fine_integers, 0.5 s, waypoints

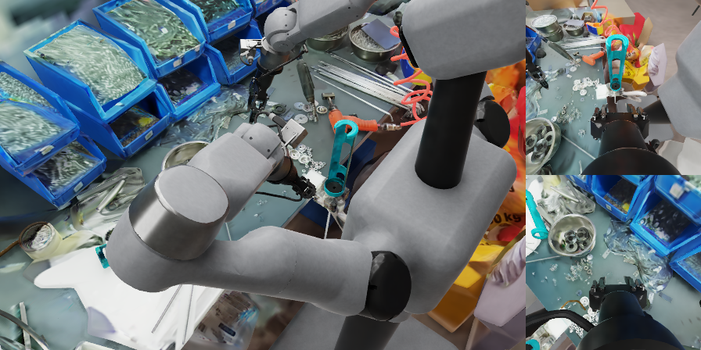R 566 -195 94, 20 22 -95, 70 -72 -2, 56. L 258 -29 164, -8 -52 -85, -99 15 0, 54. Camera -71 542 1016, 39 -49 -78, -78 -62 0
56581,-19505,9388,-27666,-11192,-4157,5582,25800,-2925,16371,17371,-20315,5003,5369

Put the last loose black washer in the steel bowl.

56386,-35225,4962,-28919,-10034,-2938,5658,25811,-2901,16359,17364,-20329,5004,5412
